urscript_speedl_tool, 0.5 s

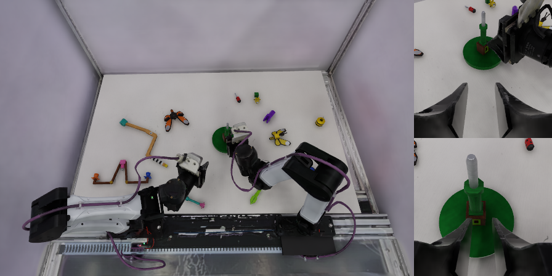R 71 893 482, -26 23 94, 96 -1 27, 26. L -43 793 339, 47 13 87, 88 0 -47, 32. Camera 968, -3 88 48, 100 3 0

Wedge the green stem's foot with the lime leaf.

speedl(in_tool([0.041, 0.112, -0.007, -0.16, -0.14, -0.03]), a=5) # right
rq_move(178) # right
speedl(in_tool([0.001, 0.008, 0.007, 0.00, -0.02, 0.00]), a=5) # left
rq_move(160) # left
